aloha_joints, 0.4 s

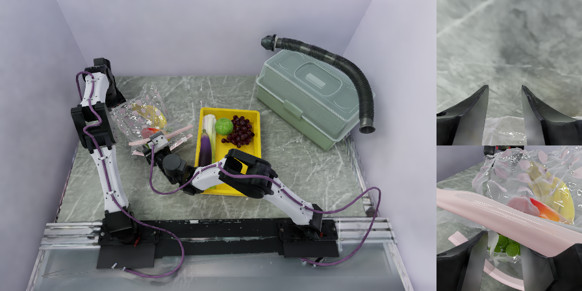R joints 70 140 84 58 32 -2, 303 253 98, 79 61 4, 61 -79 2, 38. L joints 12 143 130 -60 -9 -24, 510 427 37, 25 21 -95, 61 -80 -2, 40. Camera -206 22 942, 51 -2 -86, -2 -100 1
[0.214, 2.504, 2.276, -1.052, -0.155, -0.418, 0.45, 1.221, 2.440, 1.464, 1.020, 0.550, -0.043, 0.43]

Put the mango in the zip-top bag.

[0.216, 2.486, 2.262, -1.029, -0.151, -0.422, 0.45, 1.221, 2.443, 1.473, 1.021, 0.553, -0.040, 0.43]
